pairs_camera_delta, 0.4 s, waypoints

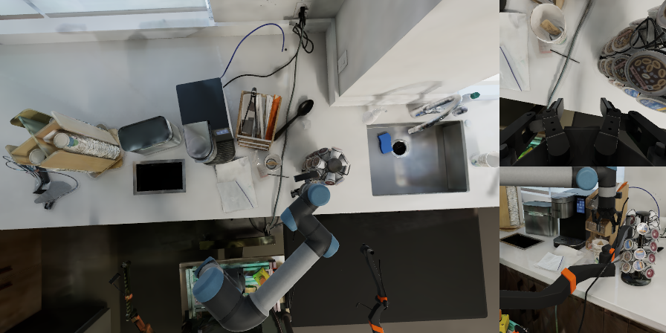R 240 105 1205, 0 3 100, 97 -26 1, 56. Camera 1470, 0 -6 -100

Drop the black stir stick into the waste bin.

position x=-37 y=+12 z=+42 rotation rx=-1.0 ry=-0.5 rz=-15.5 grip=+1
